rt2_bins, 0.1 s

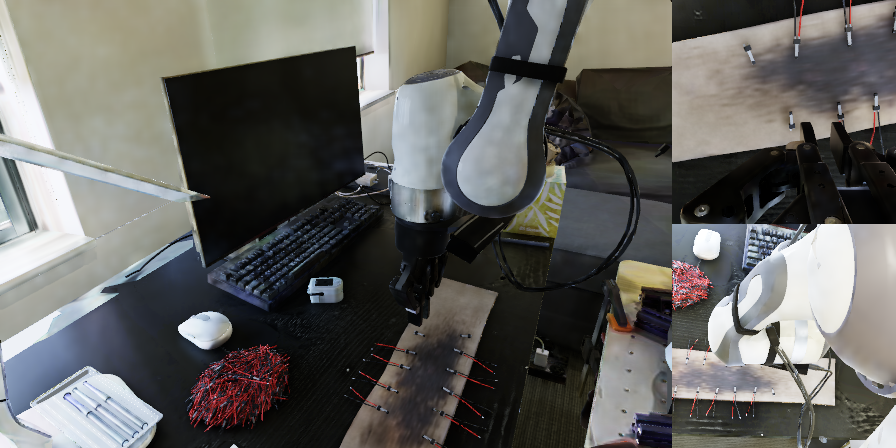R 377 72 64, 0 1 -100, 9 100 1, 17. Camera 158 611 497, 50 -75 -44, -84 -54 -5

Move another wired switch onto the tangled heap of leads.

0 128 128 128 128 128 128 205
